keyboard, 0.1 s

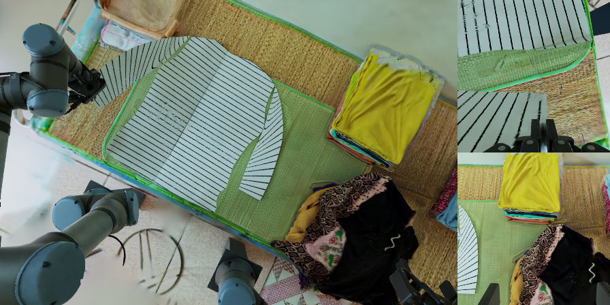R 379 584 -189, 23 87 43, 90 -1 -44, 88. L -450 907 258, -12 98 -15, -62 -19 -76, 9. Camera 1152, 0 100 8, 100 0 0

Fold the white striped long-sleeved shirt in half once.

L> d12 r21 s9 i3 q1 j5 x9
